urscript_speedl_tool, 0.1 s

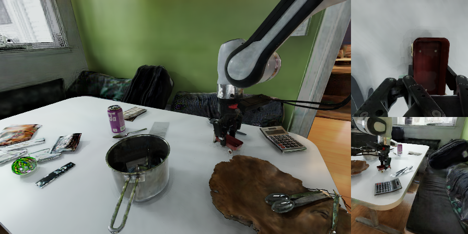R 187 351 513, 3 99 -13, -82 -5 -57, 51. Camera 384, -1 43 90, 100 3 0

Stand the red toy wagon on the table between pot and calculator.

speedl(in_tool([0.006, -0.006, 0.012, 0.00, 0.00, 0.00]), a=5)
rq_move(0)
